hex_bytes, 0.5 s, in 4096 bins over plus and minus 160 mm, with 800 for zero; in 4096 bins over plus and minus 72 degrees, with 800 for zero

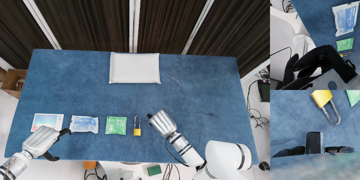R 124 836 197, -23 94 25, -71 -34 62, 36, tips -17 93 120, -31 124 141, -33 83 89, -45 83 72, -61 80 64. L -258 726 64, 47 87 -17, 35 -1 94, 87, tips 4 77 137, 15 150 145, 23 84 90, 37 81 75, 53 79 68. Camera 885, 3 92 38, 100 -3 0

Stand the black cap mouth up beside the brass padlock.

89F7E87BE8435A7544FFF80080080080080080080080080080080080080080080080080080080080080019C800800800800800800800800800800800800800800800
